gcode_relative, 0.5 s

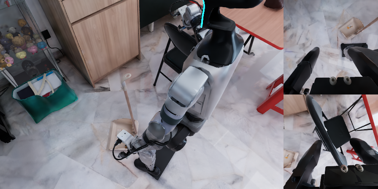R 233 -437 786, 16 -58 -80, -60 -70 39, 69. L 159 264 543, 40 13 -91, -4 -99 -16, 69. Camera -64 447 1449, 32 -46 -83, -82 -57 0

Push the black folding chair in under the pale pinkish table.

T1 G91 G1 X8.1 Y2.2 Z13.3 A0.2 B-0.2 C6.2 S69.4
